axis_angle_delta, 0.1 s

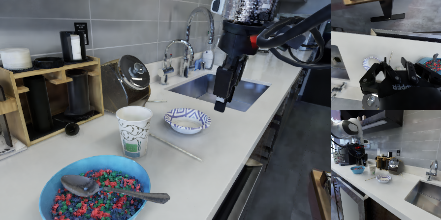R 398 13 167, 8 -9 -99, 9 99 -8, 56. Camera 338 467 337, 36 -84 -41, -90 -42 6

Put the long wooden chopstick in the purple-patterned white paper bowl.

position: 4.4 -0.5 -2.8; rotation: 0.44 0.32 -0.84 6.5; gripper: 4.5
